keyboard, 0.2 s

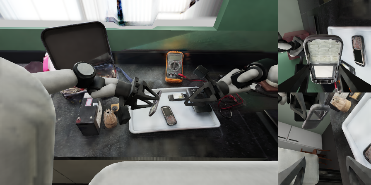R 186 379 322, -93 21 -31, 4 88 47, 61. L 49 361 307, 92 39 -8, -38 92 11, 44. Base. Camera 523, 0 72 69, 100 -1 0

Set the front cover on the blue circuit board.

R> a9 w1 k5 e3 j6 L> d2 r5 s6 k1 e1 l6 x4
